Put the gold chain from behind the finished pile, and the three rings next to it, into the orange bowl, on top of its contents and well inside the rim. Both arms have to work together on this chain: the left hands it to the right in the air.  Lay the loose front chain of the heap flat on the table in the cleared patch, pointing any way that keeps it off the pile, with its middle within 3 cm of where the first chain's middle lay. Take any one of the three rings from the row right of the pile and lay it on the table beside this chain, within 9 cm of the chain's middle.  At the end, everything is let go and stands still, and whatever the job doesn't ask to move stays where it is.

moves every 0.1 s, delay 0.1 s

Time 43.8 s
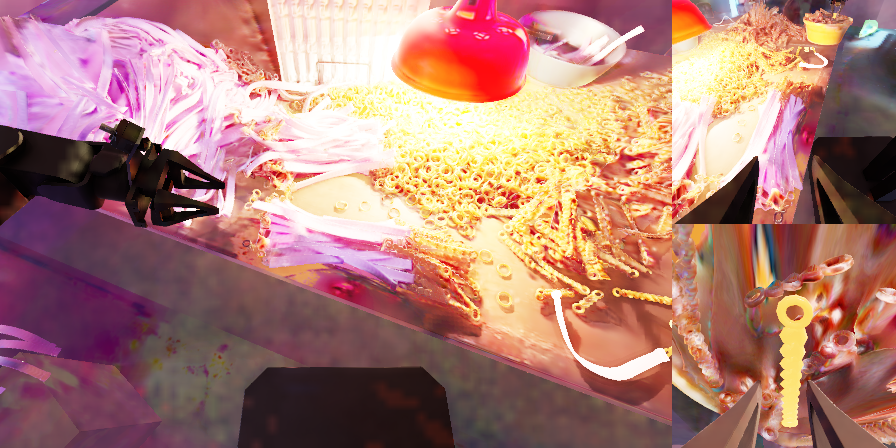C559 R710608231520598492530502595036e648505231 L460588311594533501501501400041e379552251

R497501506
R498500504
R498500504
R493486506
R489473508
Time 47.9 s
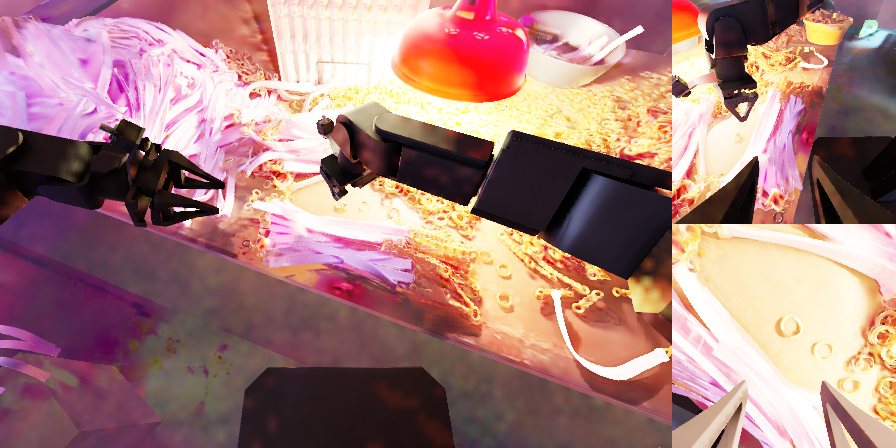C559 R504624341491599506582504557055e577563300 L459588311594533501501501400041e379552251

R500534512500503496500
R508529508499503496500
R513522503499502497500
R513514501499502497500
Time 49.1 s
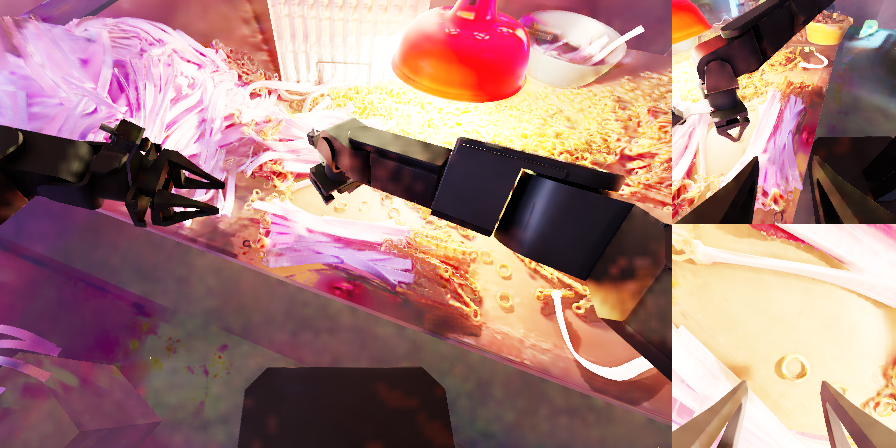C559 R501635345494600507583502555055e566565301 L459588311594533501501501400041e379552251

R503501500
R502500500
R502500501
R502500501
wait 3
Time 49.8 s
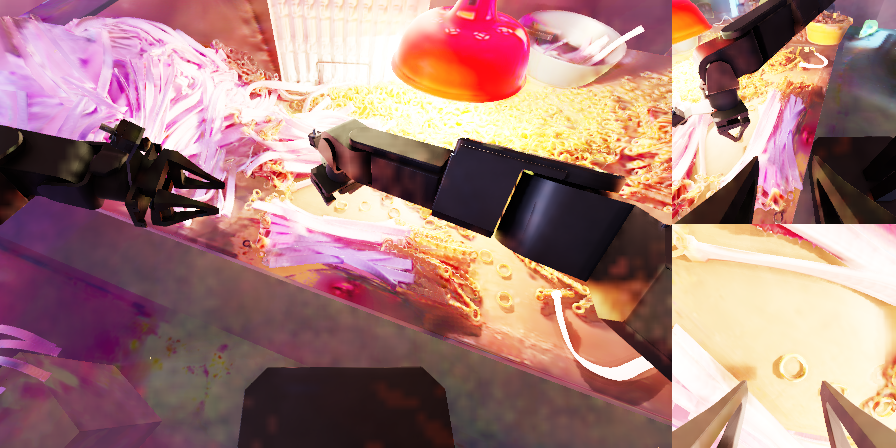C559 R502635345494600507583501555055e567565301 L459588311594533501501501400041e379552251

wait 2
R504503500
R508508501
R509512501
R508513500
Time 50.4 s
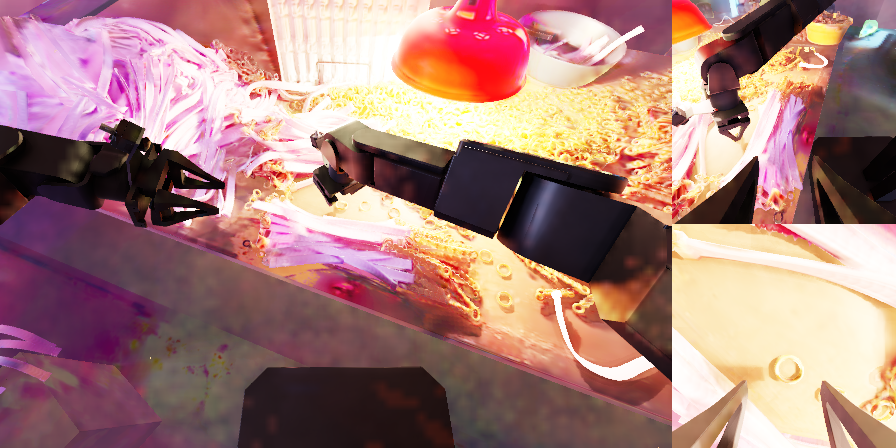C559 R503637346494600507583501555055e567565300 L459588311594533501501501400041e379552251

R503508499
R500507499
R499507500
R498508499
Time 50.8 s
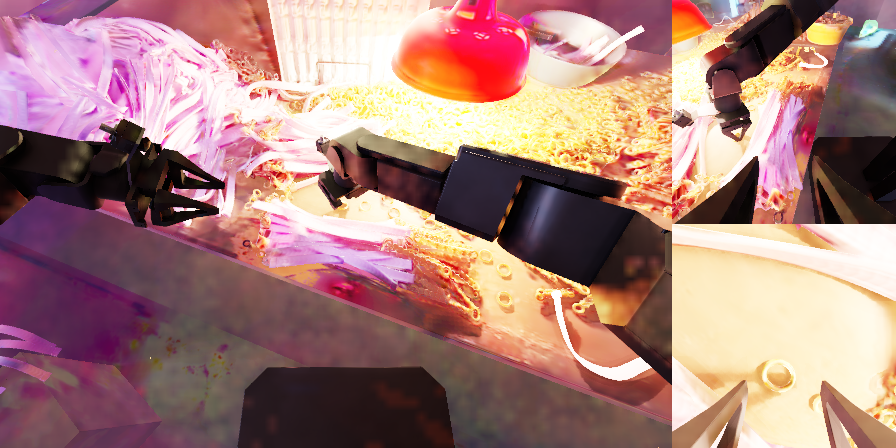C559 R505640346495600507584501555055e568566300 L459588311594533501501501400041e379552251

R497508498
R495507498
R493506497
R492504497
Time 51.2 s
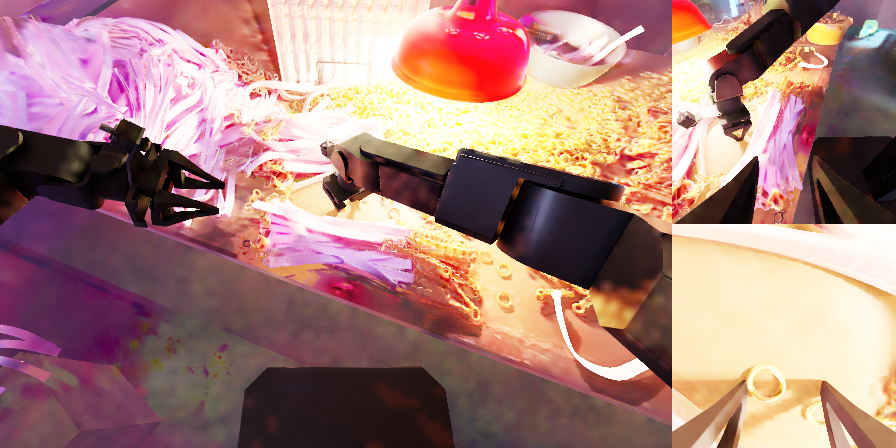C559 R507643346495600507584500554055e567567299 L459588312594533501501501400041e379552252

R492504497
R493504497
R493504497
R493504497
R493504497
R493504497
R493504497
R493504497
R494504497
R493504497
R493504497
R494504497
R493504497
R493501497
R493499497
R493499497500500501460
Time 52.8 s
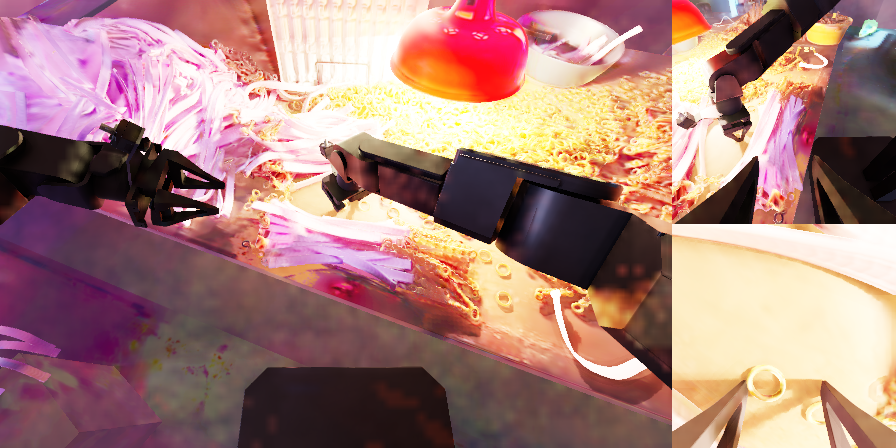C559 R507643346495600507584500554055e567567299 L459588311594533501501501400041e379552251

R493499497500499501460
R492499497500499501468
R493499497500499501484
R493499497500499501484
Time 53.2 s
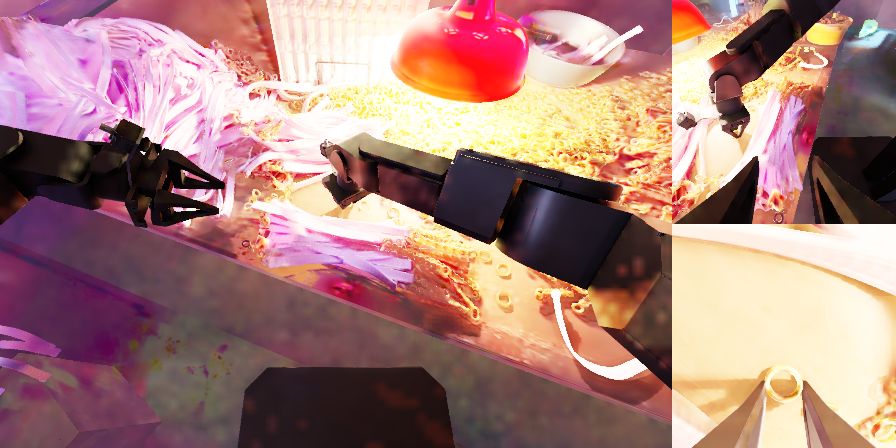C559 R507643346496600507584500554027e567567299 L459588311594533501501501400041e379552251

R493499497500499501484
R496490504
R499480512
R505461511
R510446508
R530447499502498501490
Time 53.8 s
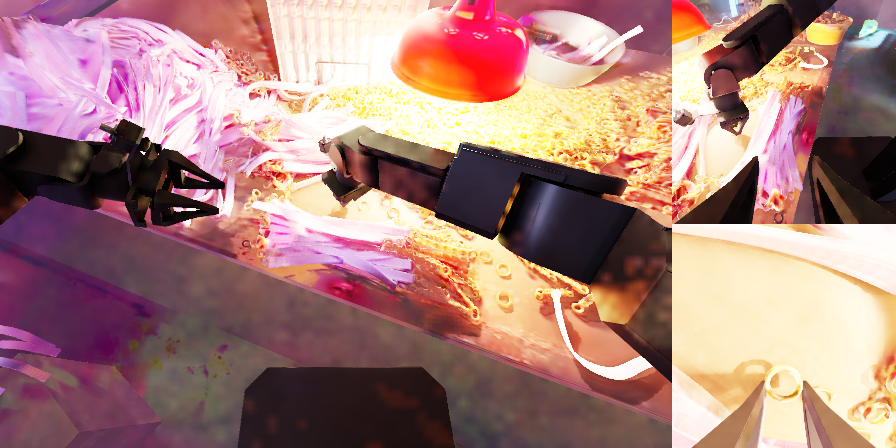C559 R508637346497600504584500555027e570565300 L459588311594533501501501400041e379552251

R549459491501497500490
R562470484500497499490
R564474481500497499490e566474484
R563474479500496499490e564470482
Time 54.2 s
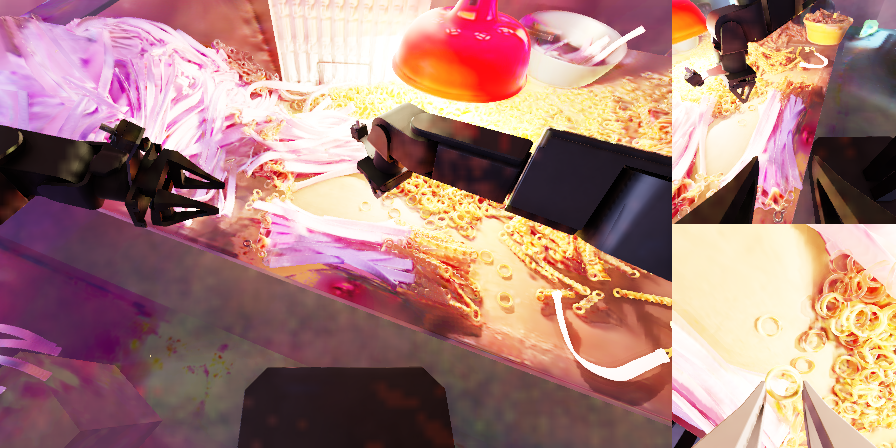C559 R527626341499600503582499557027e591559297 L459588311594533501501501400041e379552251

R566474480502495497490
R565475479501496498490
R565477477499497498490
R565477477499497498490e550462468
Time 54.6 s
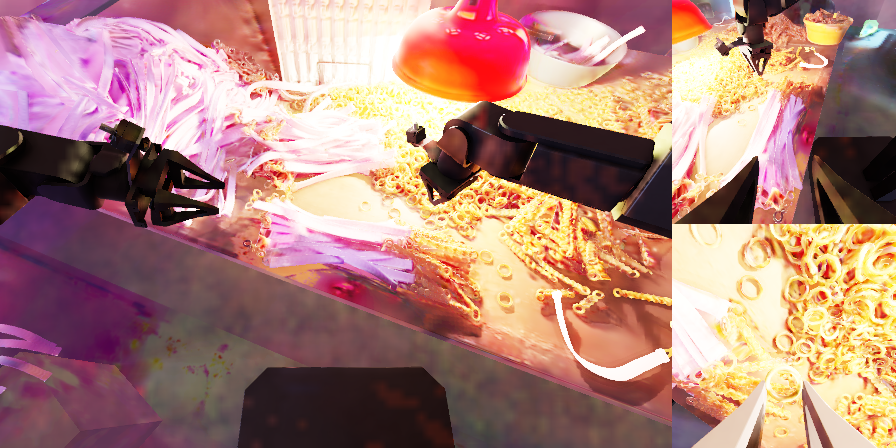C559 R551620334502600503579497561027e612550289 L459588311594533501501501400041e379552251

R566476479500497498490e546459466
R568474480501497496490
R567477478500498497490
R565480475499497498490
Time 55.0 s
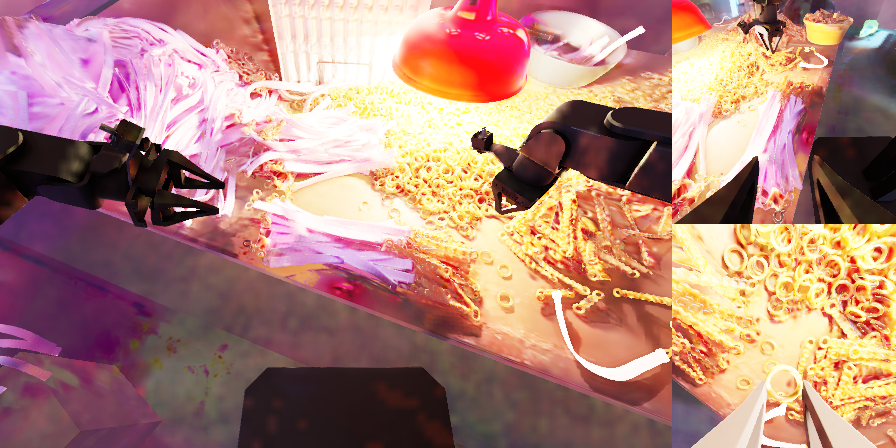C559 R580612323506600500576495565027e632536274 L459588311594533501501501400041e379552251

R566479477500498497490
R567479477501499496490
R566480475500498497490
R567481473500498496490
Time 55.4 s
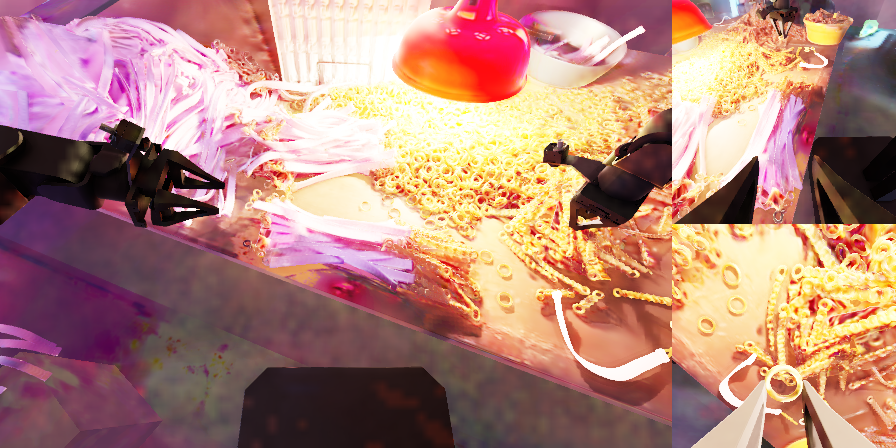C559 R603608314509600498572495569027e642526258 L459588311594533501501501400041e379552251

R570482474500500495490
R572483472500500495490
R572484471501501496490
R571485468500502496490
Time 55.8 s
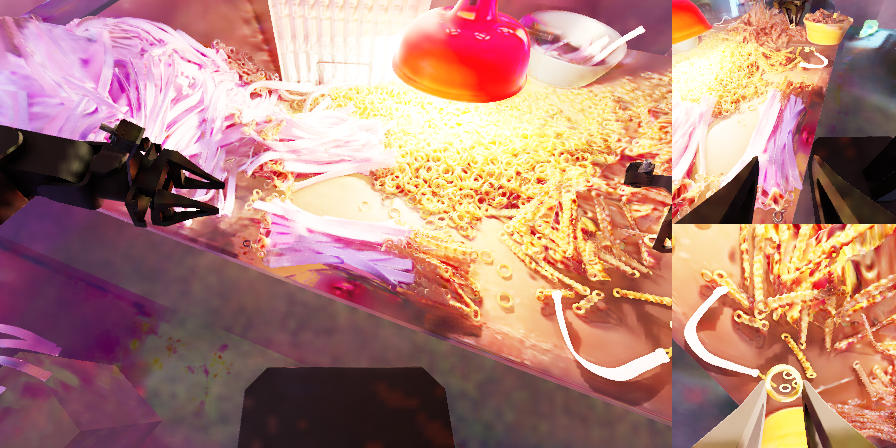C559 R629602300512599497566494575027e648515240 L459588311594533501501501400041e379552251

R571487466500501495490
R568489464500501496490
R568490460499502496490
R568491457499501495490
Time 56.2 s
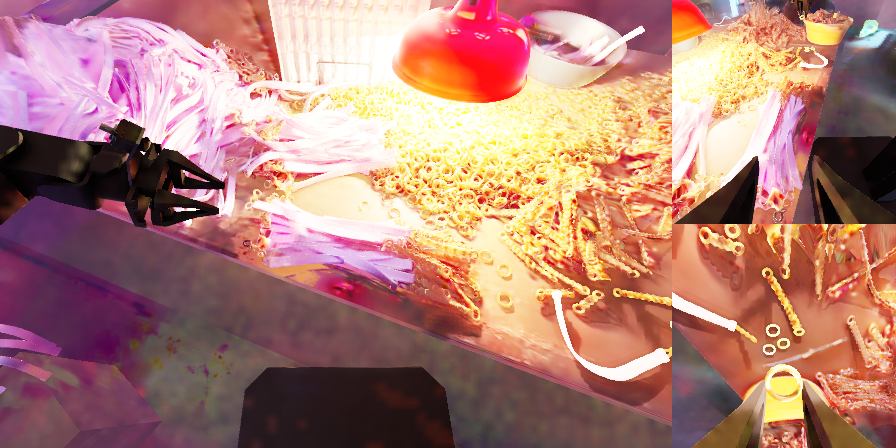C559 R654599287516599497563492577027e649507228 L459588311594533501501501400041e379552251

R566493454499501495490
R563495451498502496490
R562496449498502496490
R562495449498501496490
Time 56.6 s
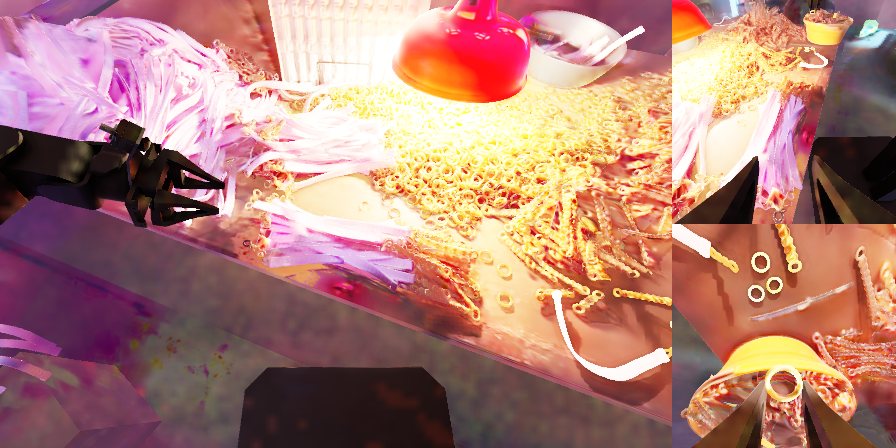C559 R678598271520598497560490580027e648502220 L459588311594533501501501400041e379552251

R561495447498501496490
R558495451499502496490e499492503
R555496452498502495490e500495509
R548500460497501495490
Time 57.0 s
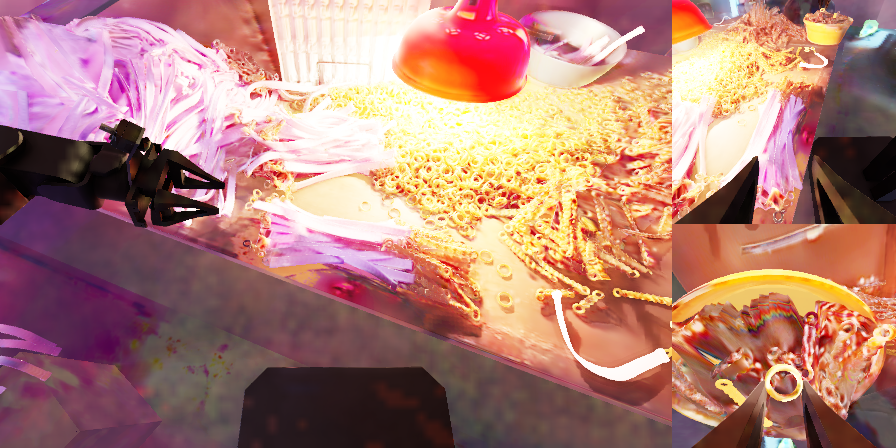C559 R699599253523597495557491581027e648501220 L459588311594533501501501400041e379552251

R539504475500501496490
R529516480498501497490
R523524486
R515521492
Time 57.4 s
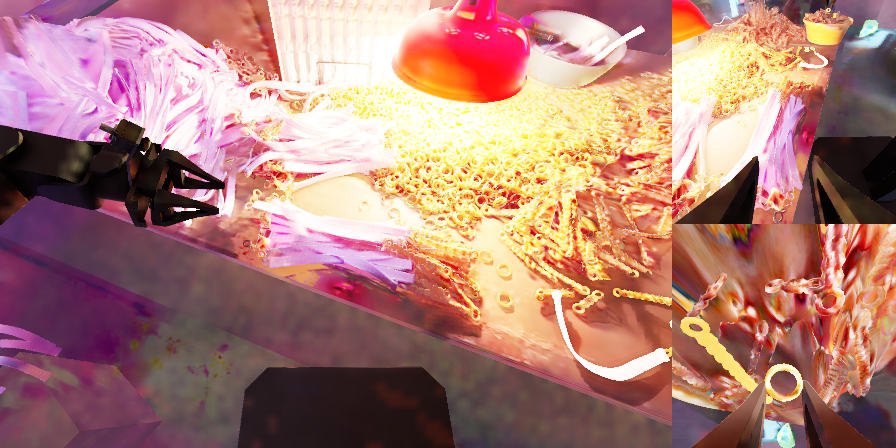C559 R713602243527596495557489582027e648504226 L459588311594533501501501400041e379552251

R511516494
R506506498
R504501498
hold
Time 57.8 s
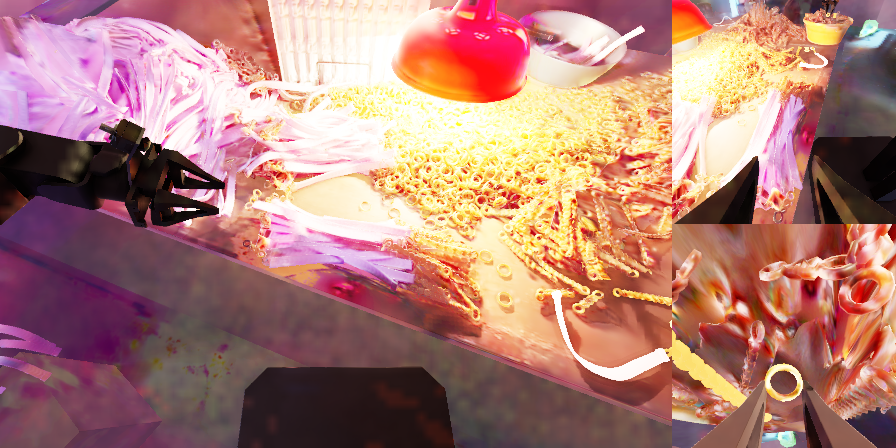C559 R716608241527596493557489581027e649510231 L459588311594533501501501400041e379552251

hold
R500500501501500500514
R500500501501500500514
R500500501500500500512
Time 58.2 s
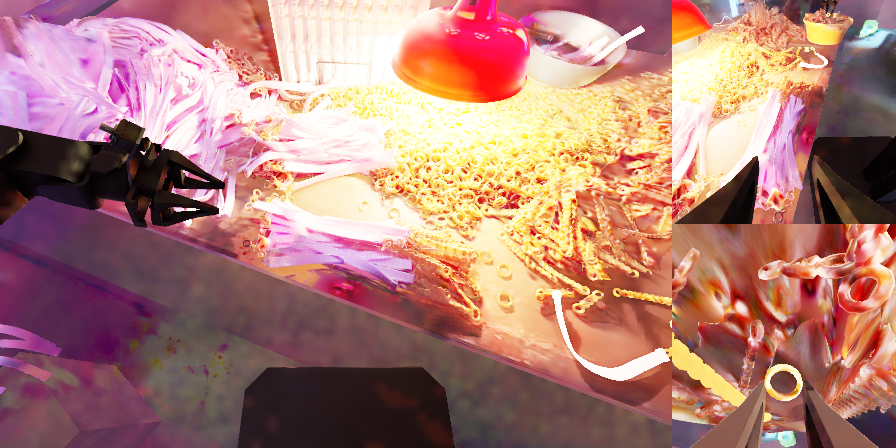C559 R716608241528596494557488581033e649510231 L459588311594533501501501400041e379552251

hold
hold
R499501502
R500500502
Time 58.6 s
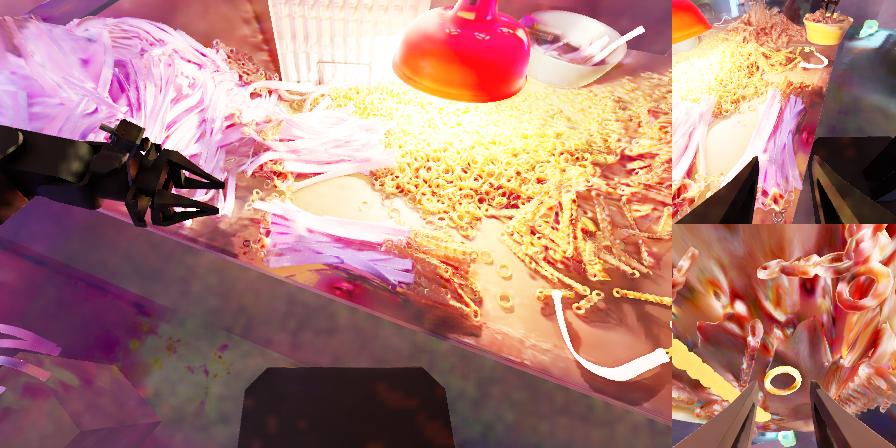C559 R716608241528596494558489581039e649509231 L459588311594533501501501400041e379552251

R495487504
R491473507
R476465523504498502500
R467464531504496502500
R451481546504491504500
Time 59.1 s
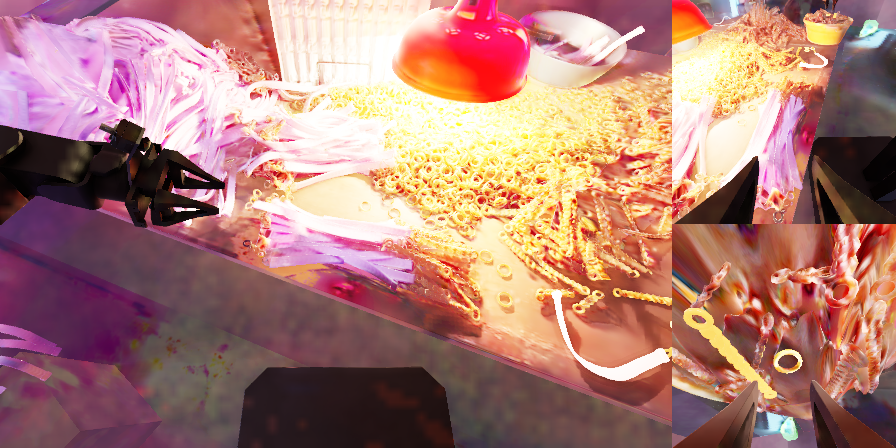C559 R711599242527596490558492581039e648503225 L459588311594533501501501400041e379552251

R443494554504489505500
R436502557503488507500
R439500556502488506500
R439500557503488506500
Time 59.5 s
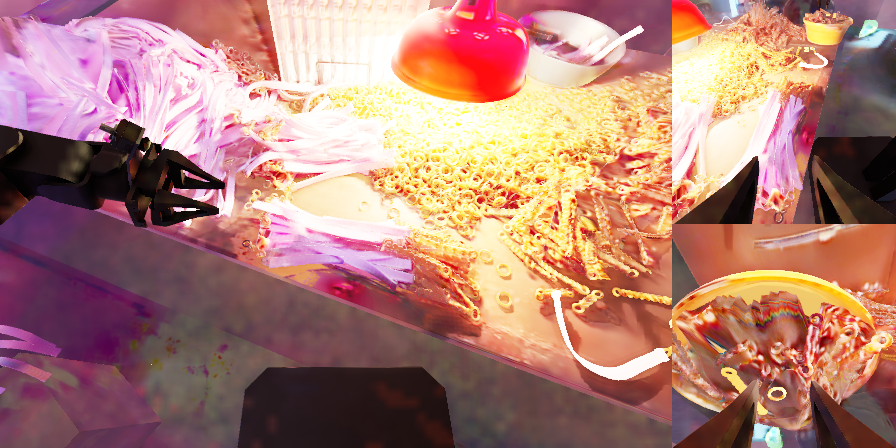C559 R692596258524597492549495587039e648500219 L459588311594533501501501400041e379552251

R438500558503488505500
R439500553502489505500
R439500553503489505500
R438500550503489505500
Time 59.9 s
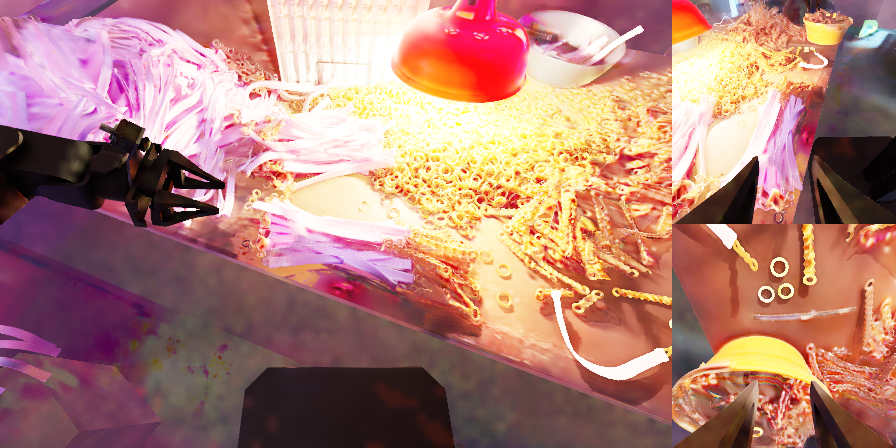C559 R669598277519598495538498593039e648505224 L459588311594533501501501400041e379552251

R437500548502489505500
R437501545502489505500
R436502545502489505500
R435503541502490504517
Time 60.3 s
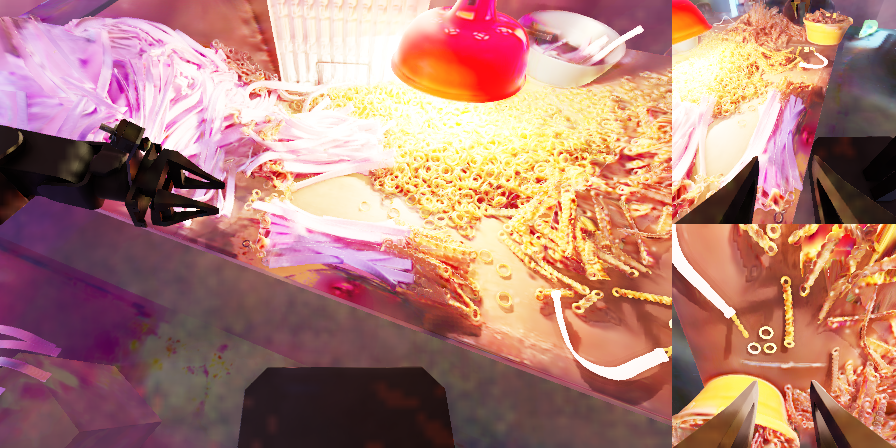C559 R648600292514599496527500596039e649511233 L459588311594533501501501400041e379552251

R435503541503490504517e494529534
R433505536502490505509e491531535
R432509533501491506500
R433510529500491504500
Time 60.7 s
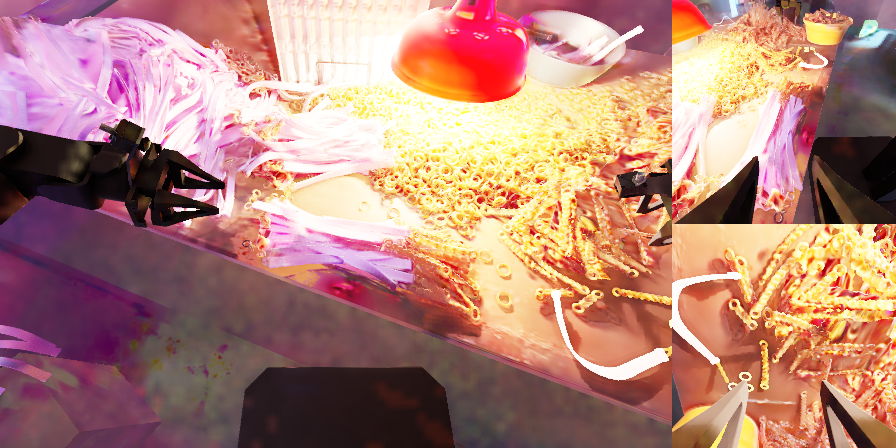C559 R620602309508600500514499599055e645523249 L459588311594533501501501400041e379552251

R432509529500491504500
R432508528501491504500
R433508529501491504500
R434509526500492504500
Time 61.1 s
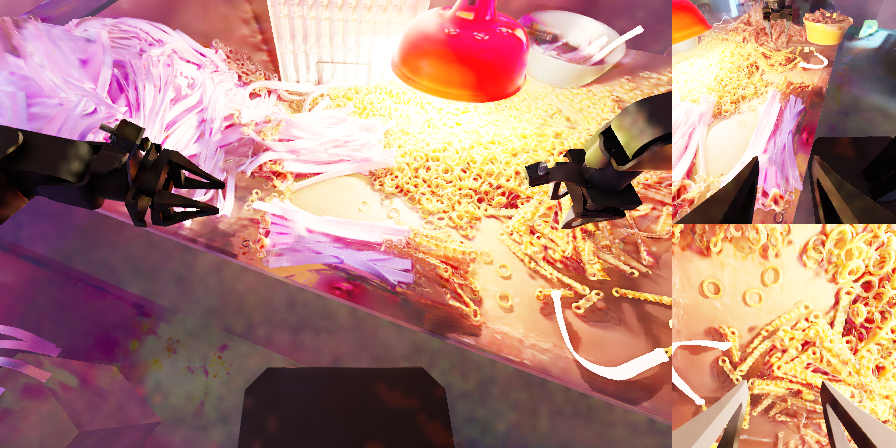C559 R592608319503600499502501600055e637534266 L459588311594533501501501400041e379552251

R435510527500493503500
R437511527500493503500
R437511528500494503500
R438510529501494503500
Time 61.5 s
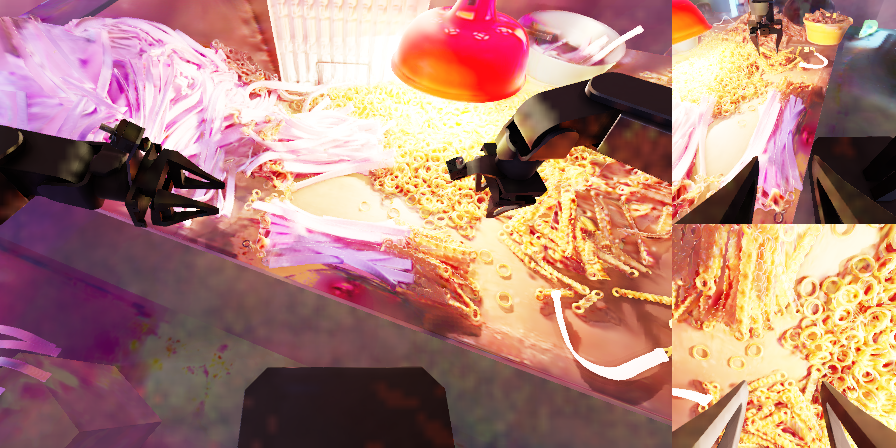C559 R565613327497600498490502600055e622543283 L459588311594533501501501400041e379552251

R440510529501494502500e450506540
R440512528500494502500e446504538
R442514530501493501500
R448522527500496501500
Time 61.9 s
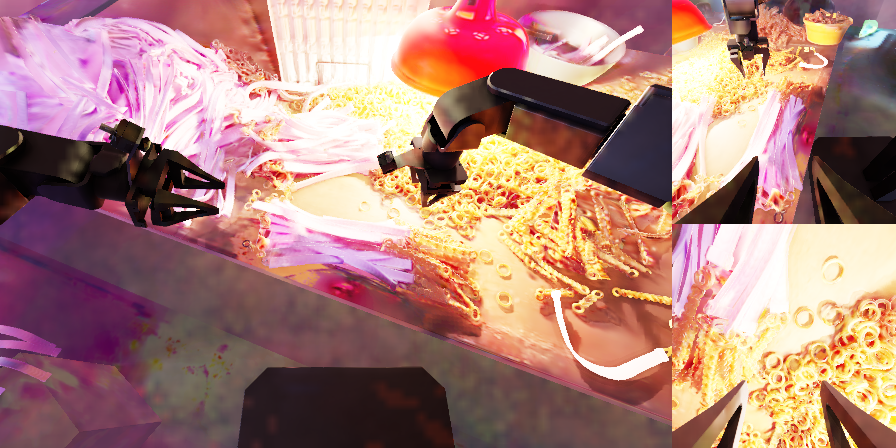C559 R538618336492600498479501598055e601548297 L459588311594533501501501400041e379552251

R456528526
R472532521
R482533516
R495527511
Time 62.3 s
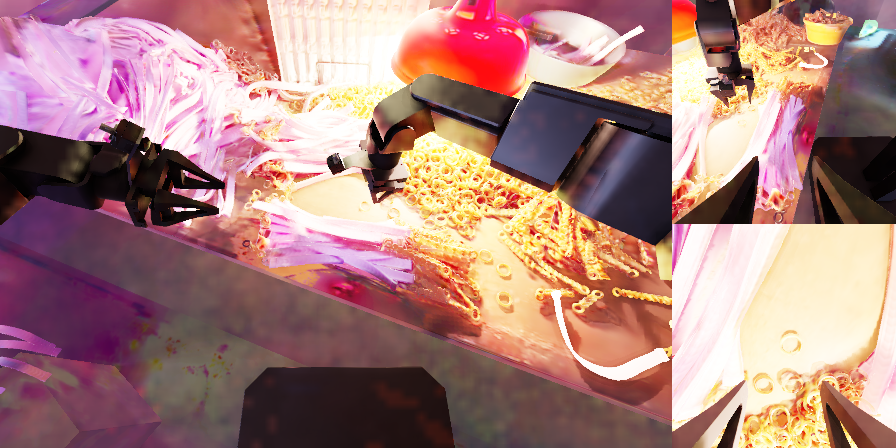C559 R519628344490599498475499597055e580552305 L459588311594533501501501400041e379552251

R503524506
R506515502
R506508499
R504502500
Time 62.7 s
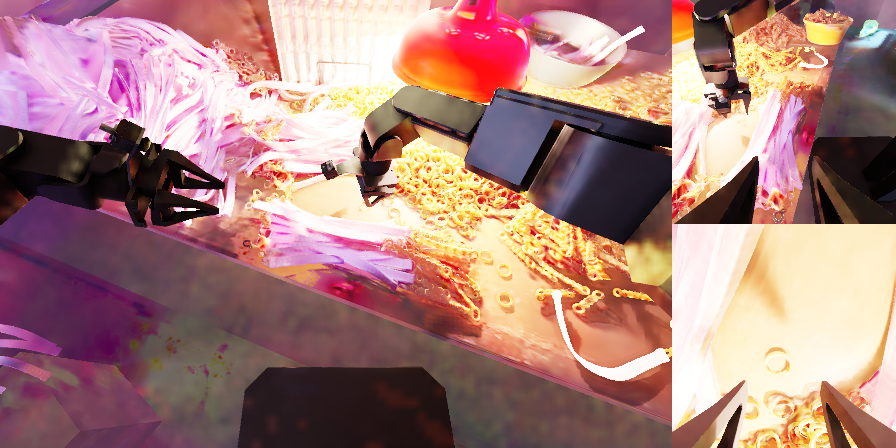C559 R517635346491600498477500597055e573553306 L459588311594533501501501400041e379552252

R503501500
R503501500
R503501500
R503501500
R503501500
R503501500
R502501500
hold
R501506497500500501500
R501510494
R501510494
R502509497
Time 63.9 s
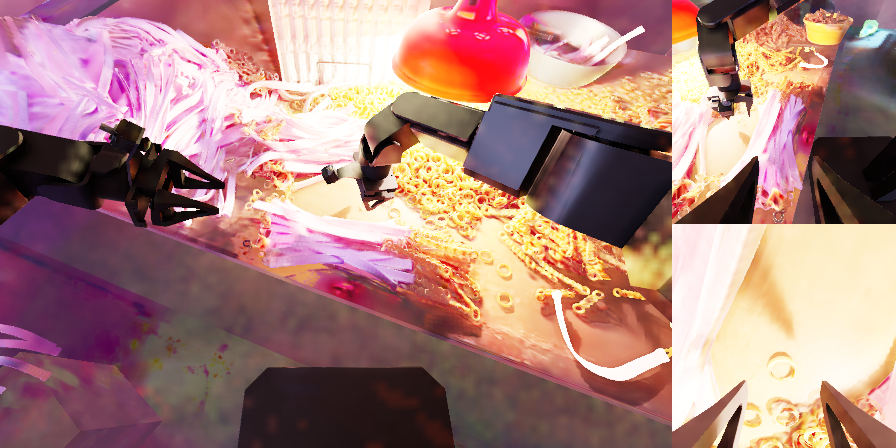C559 R517638345491600497477500597055e573554305 L459588311594533501501501400041e379552252

R502506501
R501506501
R501508500
R501509500
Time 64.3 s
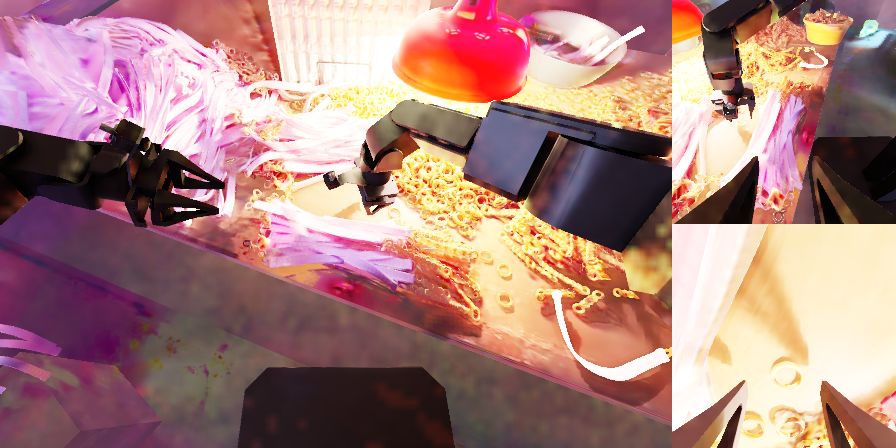C559 R518640345491600498477500597055e572556305 L459588311594533501501501400041e379552252

R498508500
R496506500
R496502500
R498500500
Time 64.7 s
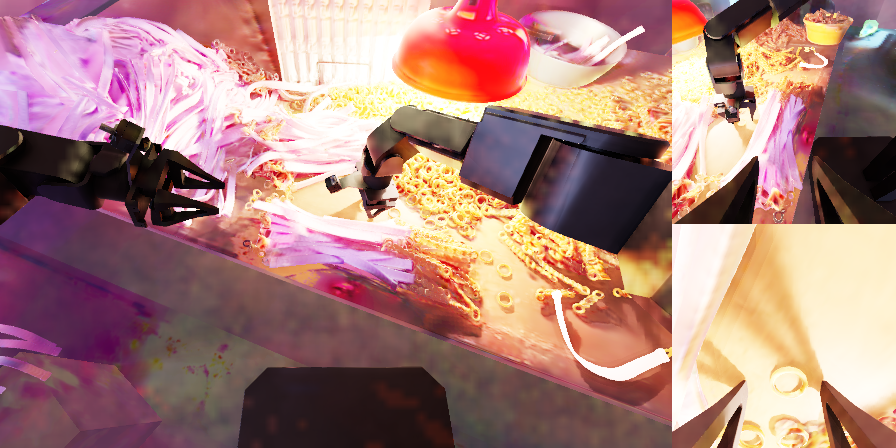C559 R519643344491600498478500597055e571556305 L459588311594533501501501400041e379552252

R498500500
R497500500
R498500500
R498500500
R498500500
R498500500
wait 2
R499500500500499500460
R499500500500499500460
R500500500500500500468
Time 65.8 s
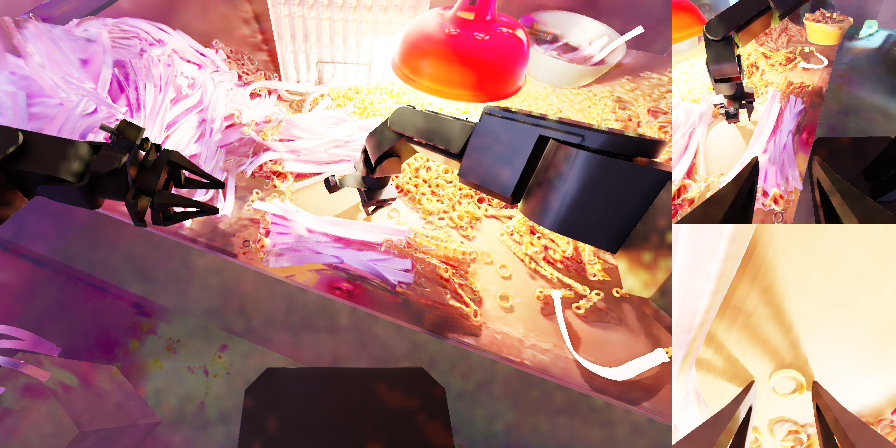C559 R518643345491600498477500597035e571556305 L459588312594533501501501400041e379552252

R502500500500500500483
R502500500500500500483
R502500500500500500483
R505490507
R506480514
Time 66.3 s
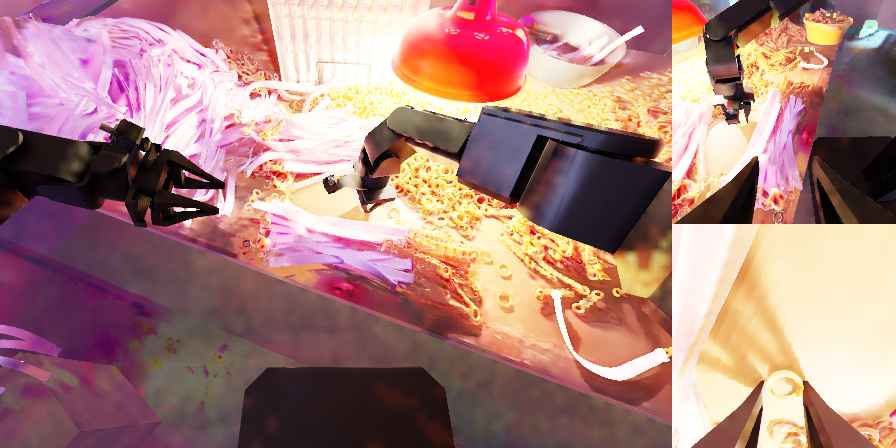C559 R518643345491600498477500597028e570556305 L459588311594533501501501400041e379552252

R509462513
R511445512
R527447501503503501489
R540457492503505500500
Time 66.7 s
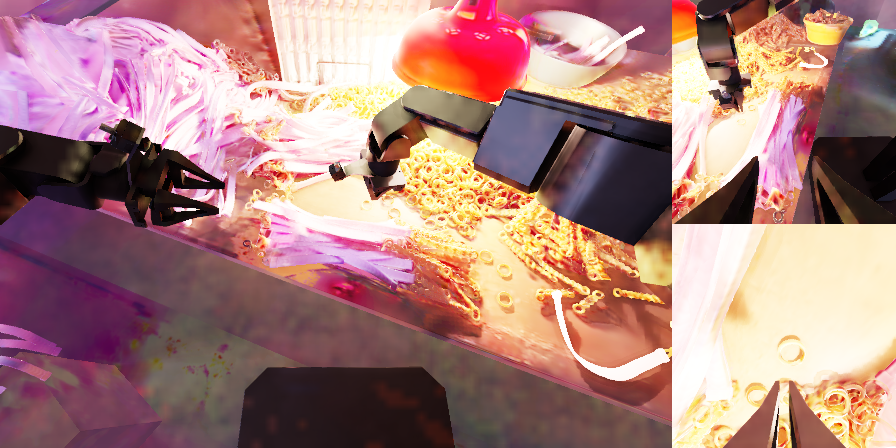C559 R523632345494600495479503598007e578552305 L459588311594533501501501400041e379552252

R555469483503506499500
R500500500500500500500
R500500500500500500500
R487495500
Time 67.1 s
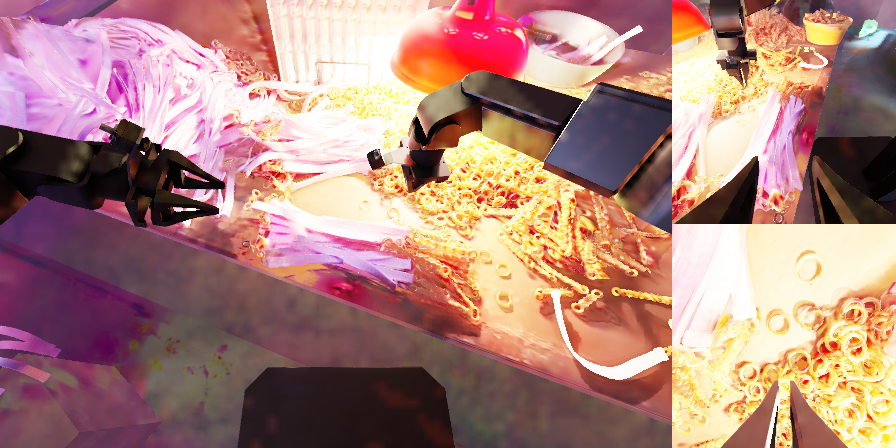C559 R537625343496600497485502599008e595550300 L460588312594533501501501400041e379552251

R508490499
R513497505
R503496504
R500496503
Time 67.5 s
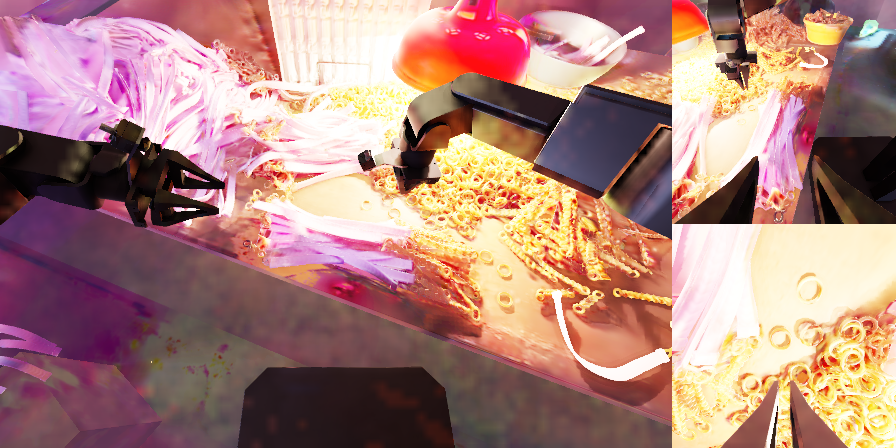C559 R535625342496600497485503599008e593550301 L459588311594533501501501400041e379552252

R500496503
R490500506501497501540
R480504510502494502540
R470509511501492502534
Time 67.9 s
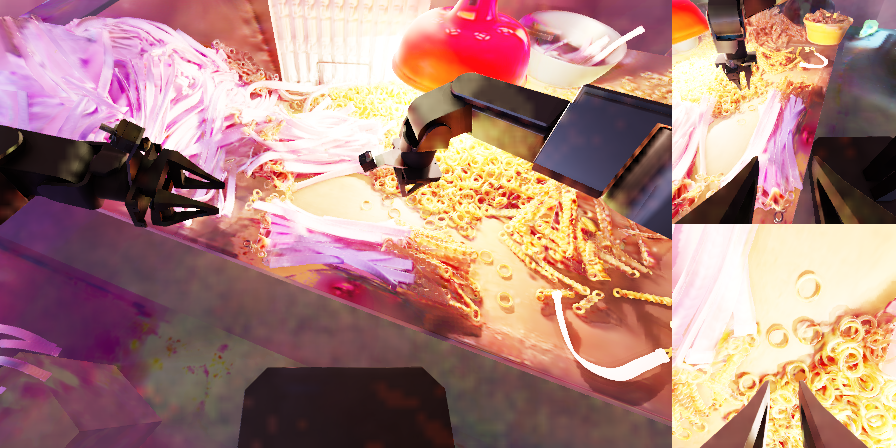C559 R535626343496600498482501598031e591551301 L459588312594533501501501400041e379552252

R465511510500490503514
R474511511501493502505
R484512510501497500500
R493514505
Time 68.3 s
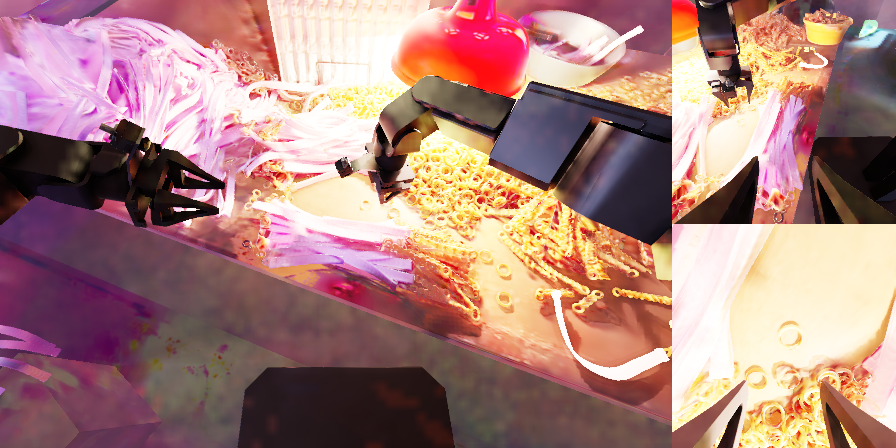C559 R523631346491600498471499596055e580552305 L459588311594533501501501400041e379552251

R496515504
R497509501
R498504500
hold
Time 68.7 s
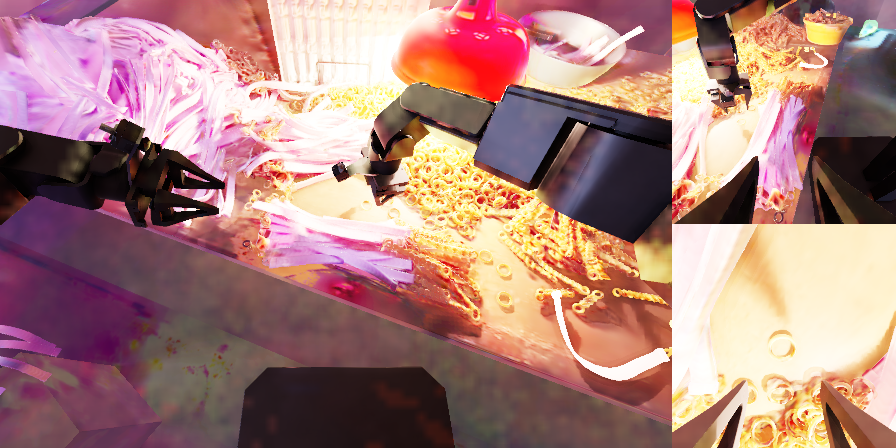C559 R522635347492600499471499596055e575552306 L459588312594533501501501400041e379552252

hold
hold
R498500500
hold
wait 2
